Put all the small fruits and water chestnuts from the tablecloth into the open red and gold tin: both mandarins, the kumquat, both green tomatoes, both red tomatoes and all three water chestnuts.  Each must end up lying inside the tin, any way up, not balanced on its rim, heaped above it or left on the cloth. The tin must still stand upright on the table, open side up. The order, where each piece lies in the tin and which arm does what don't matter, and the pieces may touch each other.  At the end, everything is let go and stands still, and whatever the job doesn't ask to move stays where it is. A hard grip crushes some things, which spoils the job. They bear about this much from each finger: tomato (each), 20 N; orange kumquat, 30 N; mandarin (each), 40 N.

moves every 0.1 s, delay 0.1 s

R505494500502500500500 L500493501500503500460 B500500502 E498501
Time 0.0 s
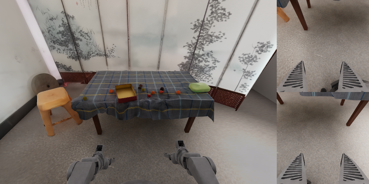C535 R566711355503586552600497499119e552609234 L446716348499587548600501501119e436608232 E500536

R509489500504500500500 L499487502500505499460
R516484499506499501500 L498479503499508499460
R519480498508499501500 L498475503499509500478
R522478497508499500500 L497472505499510500489
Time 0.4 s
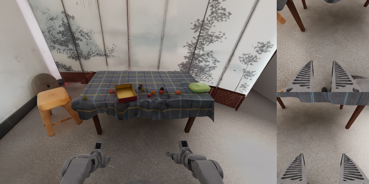C535 R572705356502581559600498499119e555608228 L446708349504588547600500491053e430607233 E500536

R519479496508499500500 L498473505499510500500
R520479497508500500500 L496473506499510501500
R519479496507500501500 L498473505498510500500
R519478496507499501500 L497472505498510501500
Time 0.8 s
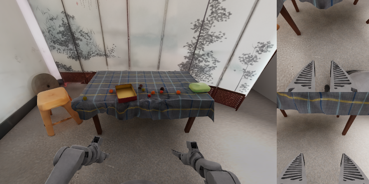C535 R580696355501574567600499499119e559607220 L446698350512589544597499477052e419604238 E500536

R519477497508499500500 L497472505499510502500
R519477496508499500500 L497472504498510501500
R519477496507499500500 L497472504498510501500
R519477496507499500500 L496472505498510502500
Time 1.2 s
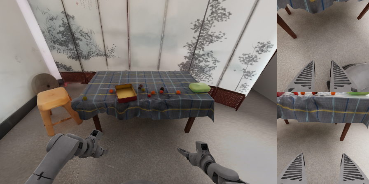C535 R588686354500567575600499500119e563604213 L445687351517591539593499463052e408598245 E500536

R519477497507499500500 L497473504498510503500
R519477496507500500500 L494473504497509504500
R518476496507500500500 L489470505497509505500e455442540
R518476496507499500500 L485467505497510506500e462440541
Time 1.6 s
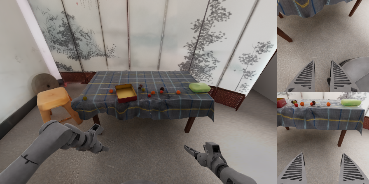C535 R596677353500559581600500500119e565602208 L449679350522592532587496451052e395584256 E500536

R518477496507499500500 L483465509498510507500e472444537
R519477496507499500500 L484466514499509506500
R519477495507500501500 L490468511499508505500
R519477495507500500500 L493469509498508504500
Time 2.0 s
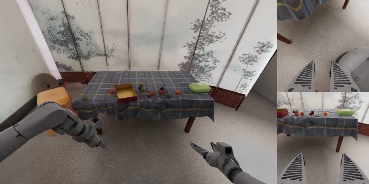C535 R604667352499550587600500501119e567600205 L447668350520595524579498439052e386565270 E500536

R519477495506500500500 L492468510499509505500
R519477495506500500500 L493466511499508505500
R519476495507500500500 L496466511499508505500
R519477495507500500500 L496463515500508505500
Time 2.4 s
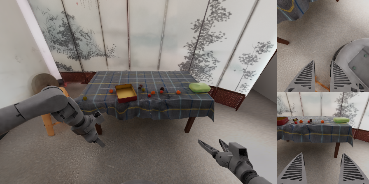C535 R612657351499542591600500501119e569599202 L446660348516598515570499429052e385548281 E500536

R519477494506500500500 L498462515499509504500
R520476494506500500500 L499461515499509504500
R520476495506500500500 L498460518501508505500
R519476495506500500500 L501462516500508506500
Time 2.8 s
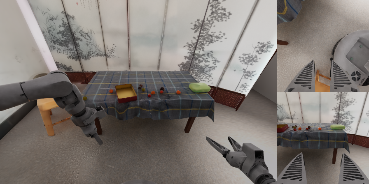C535 R621647349499533594600500501119e571598201 L445650348511599507560499420052e388532291 E500536

R519475495506500500500 L503463513499509505500
R516479495505500499500 L504465515500508504500
R513483496504500499500 L503473512501506504500
R507491498 L502484508501504502500
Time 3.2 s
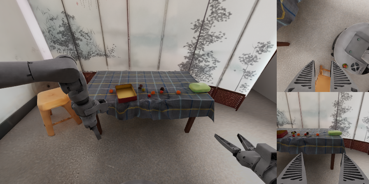C535 R628638347500527596600500500119e572598201 L445640349505600502552500414052e393520297 E500536

R502497499 L502492505
L501497503
L501499501
hold
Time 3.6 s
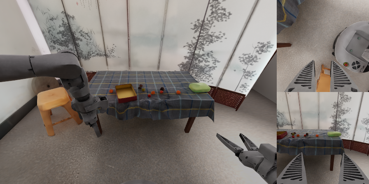C535 R628638347500526597600500500119e572598202 L445638350505600503551500414052e394516299 E500536

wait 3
B505498500
B509497500
B514495500
B518493500
B520492500
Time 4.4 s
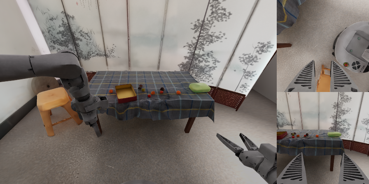C535 R628637348499526597600500501119e573598202 L446638351505600503550500414052e394516300 E500536

B521492500
B521492500
B521492500
B521492500
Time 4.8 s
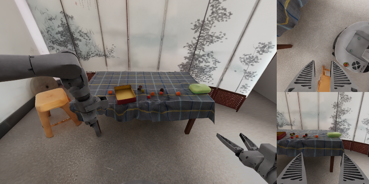C535 R630637347499526597600500501119e575597201 L447637349505600503551500414052e396516297 E500536

B521492500
B521492500
B521492500
B521492500
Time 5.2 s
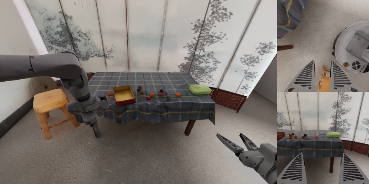C535 R628639345499526597600500502119e573600199 L445640347505600503551500414052e394518295 E500536

B521492500
B521492500
B521492500
B521492500
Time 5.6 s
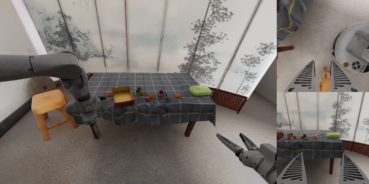C535 R630635341498526597600500502119e576596195 L447636342505600503552500414052e397514290 E500536

B521492500
B521491500
B521491500
B521491500
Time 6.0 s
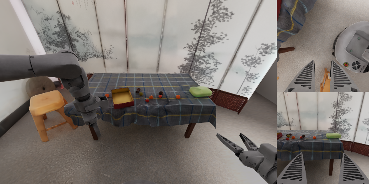C535 R629631344498526597600500503119e576592197 L446632344505600503552500415052e396510291 E500536

B521492500
B521492500
B521492500
B521492500
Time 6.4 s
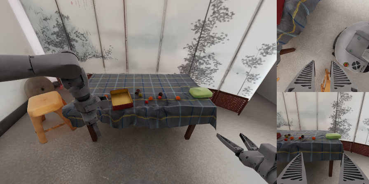C535 R628635346498526597600500502119e575595200 L445635346505600503552500415052e395514293 E500536

B521492500
B521492500
B521492500
B521492500
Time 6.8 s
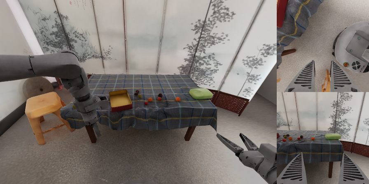C535 R630633348499526597600500501119e576593202 L448633351505600503551500414052e397512298 E500536

B521492500
B521492500
B521492500
B521492500
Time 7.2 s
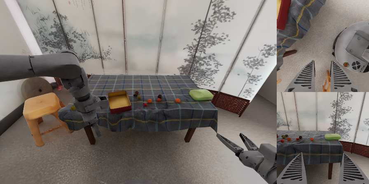C536 R629640345498526597600500502119e576600198 L446640345505600503552500415052e395519292 E500536

B521491500
B521491500
B521491500
B521492500
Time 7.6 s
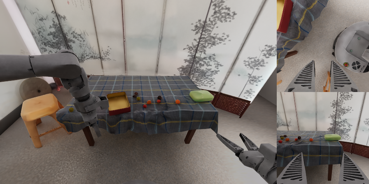C535 R627635348499526597600500501119e572596202 L444636351505600503551500414052e393514298 E500536

B521492500
B521492500
B521492500
B521492500
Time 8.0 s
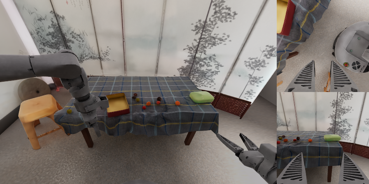C535 R630635345499526597600500501119e574595199 L447635348505600503550500414052e396514296 E500536

B521492500
B521492500
B521492500
B521492500
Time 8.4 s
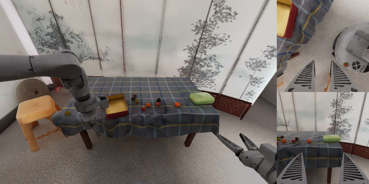C535 R628632346499526597600500501119e572593201 L445633350505600503551500414052e394511297 E500536

B521492500
B521492500
B521492500
B521491500
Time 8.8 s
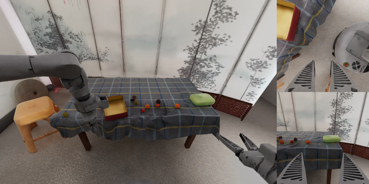C535 R629636348498526597600500502119e575596202 L446637349505600503551500414052e395515297 E500536

B521491500
B521491500
B521492500
B521492500
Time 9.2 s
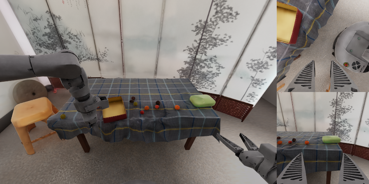C535 R629637345499526597600500502119e575597199 L447637347505600503551500414052e396515294 E500536

B521492500
B521492500
B521492500
B521492500
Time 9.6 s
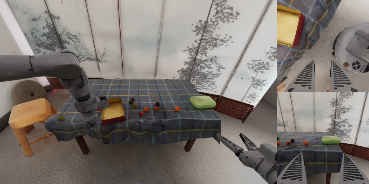C535 R629635347497526597600500503119e577596200 L446636347505600503552500415052e396514294 E500536

B521492500
B521492500
B521492500
B521492500
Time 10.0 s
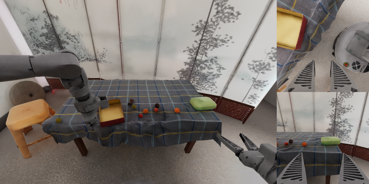C535 R632637348498526597600500502119e578597201 L449637349505600503551500414052e398516296 E500536

B521492500
B521492500
B521491500
B521491500
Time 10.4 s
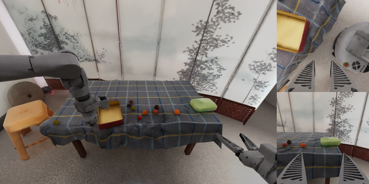C535 R630637349498526597600500502119e577597202 L447638349505600503552500415052e397516296 E500536

B521491500
B521492500
B521492500
B521492500
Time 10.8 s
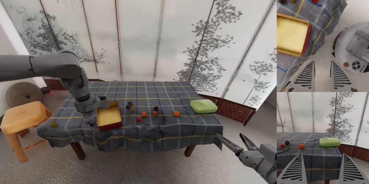C535 R628632342499526597600500501119e573592196 L446633345505600503551500414052e394511293 E500536

B521492500
B521492500
B521492500
B521492500
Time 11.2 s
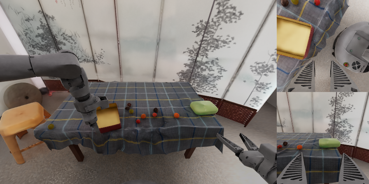C535 R628636347498526597600500502119e575597201 L446637348505600503552500414052e395515295 E500536

B521492500
B521492500
B521492500
B521492500
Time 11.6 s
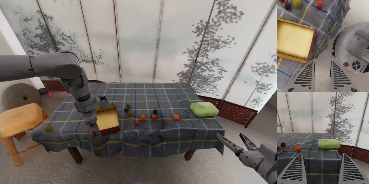C534 R624634344499526597600500501119e570594198 L442634346505600503551500414052e391512294 E500536

B521492500
B521491500
B521491500
B521491500
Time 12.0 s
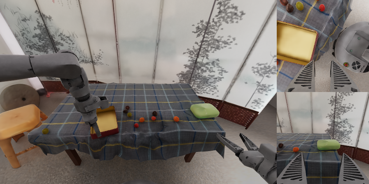C535 R629635345499526597600500501119e574595199 L446636347505600503551500414052e395514295 E500536

B521492500
B521492500
B521492500
B521492500
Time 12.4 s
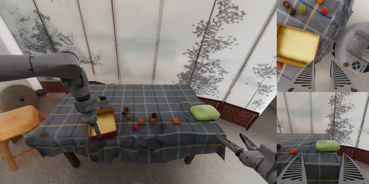C534 R628635346499526597600500501119e573596200 L445636348505600503551500414052e394514296 E500536

B521492500
B521492500
B521492500
B521492500
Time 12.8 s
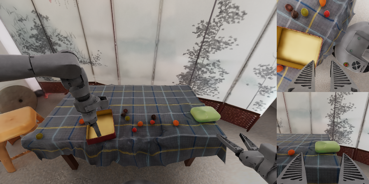C535 R630636347497526597600500503119e578596200 L447637345505600503553500415052e397515292 E500536

B521492500
B521492500
B521492500
B521492500
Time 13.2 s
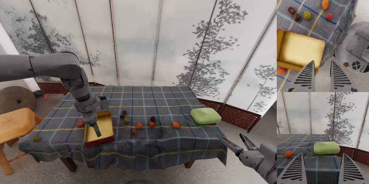C536 R630634347499526597600500501119e575594201 L447634349505600503551500414052e396512297 E500536

B521492500
B521491500
B521491500
B521491500
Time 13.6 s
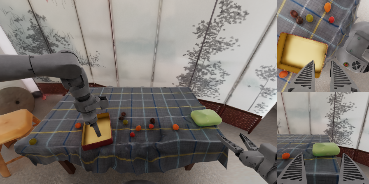C535 R628636348497526597600500503119e575596201 L445637348505600503552500415052e395515295 E500536

B521492500
B521492500
B521492500
B521492500
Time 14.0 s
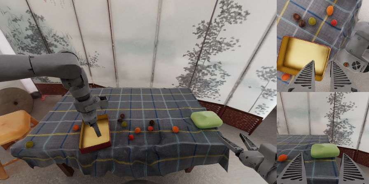C535 R630636345498526597600500502119e577597199 L448637346505600503552500414052e397515294 E500536

B521492500
B516494500
B512495500
B507497500
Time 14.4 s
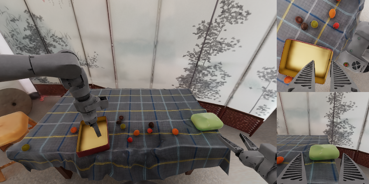C535 R630637348499526597600500502119e575597201 L447638350505600503551500414052e396516297 E500536

B504498500
hold
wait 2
L507501501500501500500e504500504
L523505504500505499500e513498513
